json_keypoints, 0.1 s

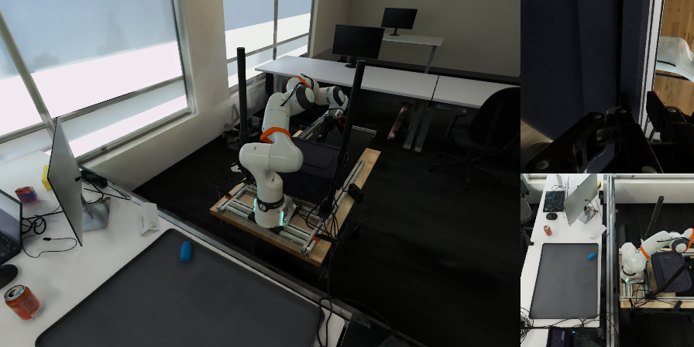R 469 3 230, -91 -7 -42, -41 -7 91, 22. Camera -782 -523 951, 66 48 -58, 59 -81 0
{"arm": {"points": [577.8, 11.2, 280.2, 477.6, 4.9, 211.2, 460.3, 1.8, 249.4]}}

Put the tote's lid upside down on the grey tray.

{"arm": {"points": [578.0, 15.4, 280.9, 474.2, 8.8, 220.4, 465.7, 7.4, 238.4]}}
